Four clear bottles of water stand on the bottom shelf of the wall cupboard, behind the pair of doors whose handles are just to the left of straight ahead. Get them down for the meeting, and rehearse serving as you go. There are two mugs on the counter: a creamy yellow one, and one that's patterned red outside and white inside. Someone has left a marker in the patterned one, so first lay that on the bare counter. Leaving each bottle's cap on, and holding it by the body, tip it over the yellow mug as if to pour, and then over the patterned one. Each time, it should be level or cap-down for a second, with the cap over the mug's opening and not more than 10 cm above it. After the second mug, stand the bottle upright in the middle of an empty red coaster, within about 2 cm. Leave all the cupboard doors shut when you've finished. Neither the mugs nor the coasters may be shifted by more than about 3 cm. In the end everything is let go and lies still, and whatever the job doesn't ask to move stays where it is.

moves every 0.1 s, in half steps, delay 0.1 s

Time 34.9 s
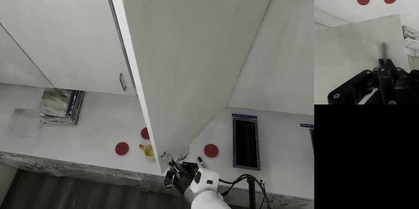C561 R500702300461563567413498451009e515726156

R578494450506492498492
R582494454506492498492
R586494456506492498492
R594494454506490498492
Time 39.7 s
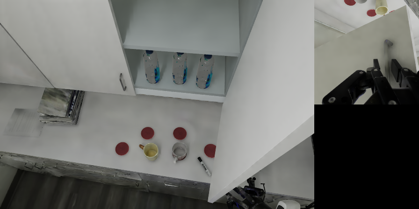C561 R547700277455561566418500443026e527733154

R478440417516540509500
R447452430516536507500
R422468451512530507500
R435484479510520508500
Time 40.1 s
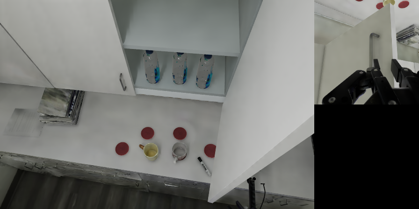C561 R545691263467555576409502459026e516738146

R432490495508518508500
R426492507508518508500
R410488510510518506500
R428492509508514506500
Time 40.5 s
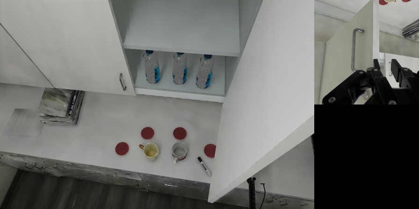C561 R535689260474553581405502468026e507743141

R429494519508516504500
R429494533508516506500
R420492546508516506500
R438494541506514506500
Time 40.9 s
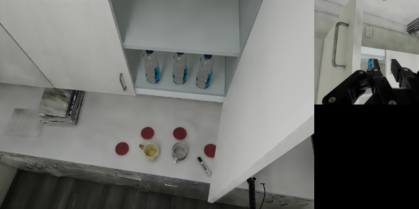C561 R523687262479551583403503474026e500745139

R442496547506514506518
R442494555506514506518
R435492565508514506516
R450494554506510504507
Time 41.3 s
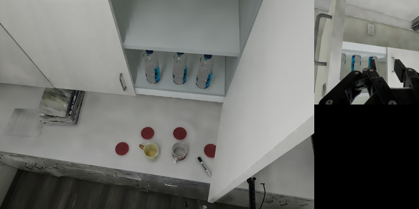C561 R513687268484550585402503480041e494745139

R451494560506512504500
R451492566506512504500
R443490579506512506500
R457492566504510506500
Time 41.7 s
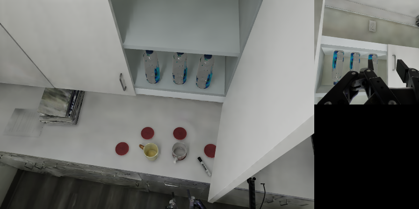C561 R505687275489548587401504485044e490744140

R457492570504512504500
R455492574504512504500
R448490582506512504500
R459492568504510504500
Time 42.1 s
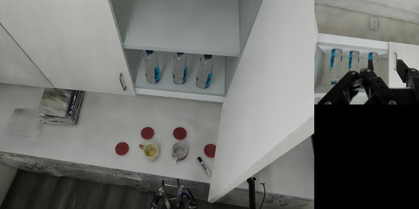C561 R497686284493548588401504489044e487741142

R459492572504510506500
R457492574506510506500
R448490582508510506500
R459492568506508504500
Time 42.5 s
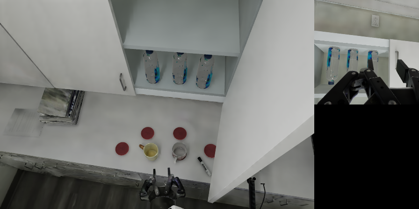C561 R490687293496547588400504494044e483737146

R457494572506508504500
R457492576506508504500
R448490582506510506500
R459490568506508506500
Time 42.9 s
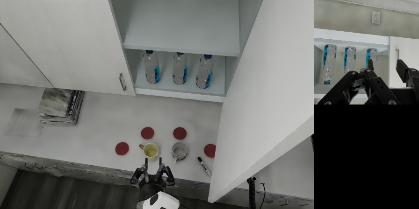C561 R483687302500545589400505497044e479733150

R457488572506508506500
R453484576508508506500
R446482585508508506500
R455482570506506504500
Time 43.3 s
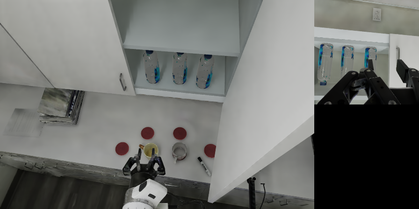C561 R477689311504544590400505502044e475729155

R455484574506506504500
R453482578508506506500
R444484589508506506500
R455484572508504506500
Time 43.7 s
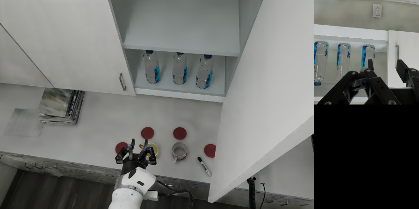C561 R470689320507542590400505505044e471725161

R455484576508504504500
R454484580508504506500
R446484587508506506500
R457484572508504504500
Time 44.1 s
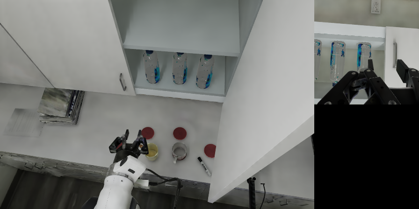C561 R464690330508540591400504507044e467722168

R457484576508504504500
R458484580508504504500
R450486588510506504500
R459484574508504504500
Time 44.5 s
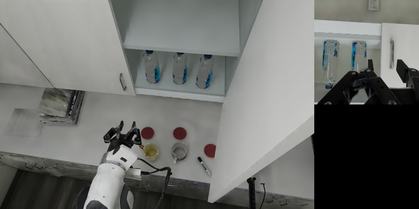C561 R458692340510539592401503510044e463719175

R459486578508504504500
R460486582510504504500
R454486592510504504500
R463486576508504502500
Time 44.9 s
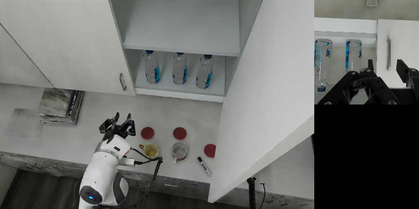C561 R452693350512537592401502512044e459717184

R466486580508504504500
R466486584510502504500
R460488594510502504500
R467486576510502504500
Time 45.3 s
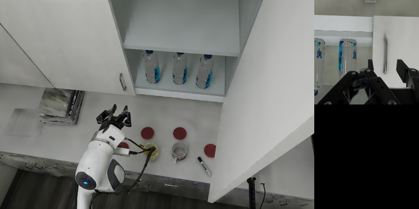C561 R448696361515535592401502515044e455716194

R476488579508502504500
R482488583508504504500
R482492593508504504500
R485488575508502504500
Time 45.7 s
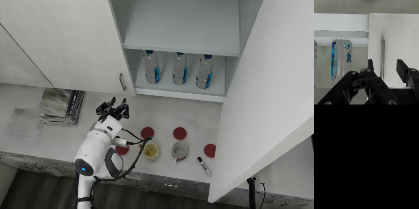C561 R445699372517534592402502518044e453716204

R491486570508502504500
R495482560508502504500
R493482556508500504500
R494482550508500504500
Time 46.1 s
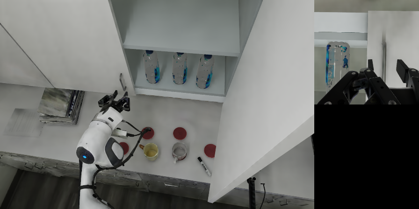C561 R446701382520534592402502521044e451717213

R492480540506500504500
R492478534506500504500
R489476529506498504500
R489476527506498504500
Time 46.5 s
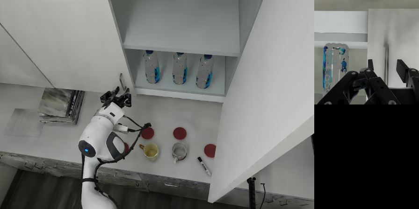C561 R447703388522533592403502522044e450718219

R491478524506498504500
R491478524506498504500
R491478524506498504500
R489474519506498504500
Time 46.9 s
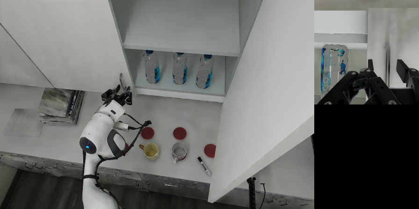C561 R448704390522533592403502523044e450718222

R489472513506498504500
R486470509506498504500
R486472505506498504500
R486472505506498504500
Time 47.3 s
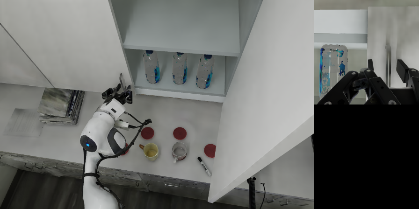C561 R448704392523533592403502523044e450718223

R488474505506498504500
R490478504504498504500
R494484502
R496492502
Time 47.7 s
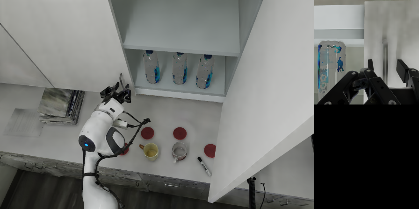C561 R447701392522532592403500523044e451718224

hold
hold
hold
hold
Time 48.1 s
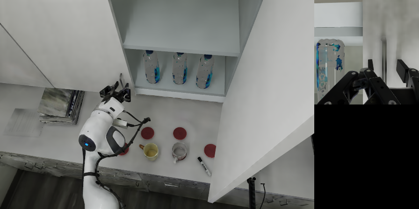C561 R446701393521532593403499522044e452718224

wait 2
R502500500502500498460
R502500500502500498460
R502502500500500498460
R502504500500500498468
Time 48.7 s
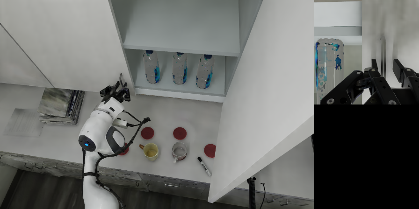C561 R446700393521531593402499522028e452718224

R502504500500500500477
R502504498500500500486
R494504496500500500492
R494504496500500500492
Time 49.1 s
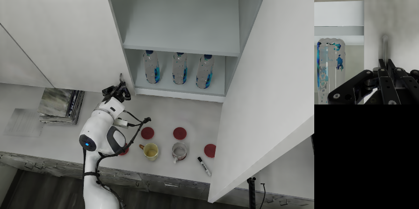C561 R447700393521531593403500523009e451718224

R494504496500500500492
R494504496
R494504496
R494504496
R494504496
R489504474500502500492
R482504455500506500492
R475504425500510500492
R466504401500512498492
R463504400500514498492
R457504394500514500492
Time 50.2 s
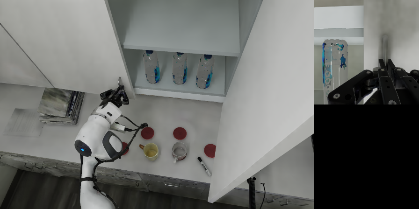C561 R445700386525531592403500526009e449719218

R451504392500512500492
R447504388500512500492
R454504408500508500492
R448504408500508500492
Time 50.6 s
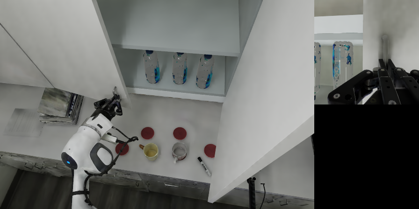C561 R441700374531531590405501532009e443723208

R444504408500506502492
R438504401500506502492
R444504416
R436504413500504502492
